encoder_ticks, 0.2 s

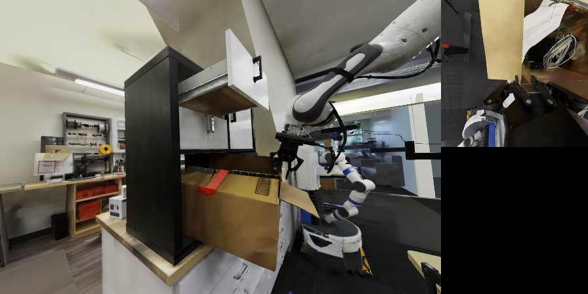R joints 9 -11 -26 -137 7 142 56, 520 -136 262, 27 7 -96, 94 19 28, 39. Camera 380 524 370, 57 -82 5, -82 -57 -5
2155,1928,1748,493,2125,3660,2687,39

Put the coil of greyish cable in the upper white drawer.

2148,1905,1744,491,2121,3628,2691,38
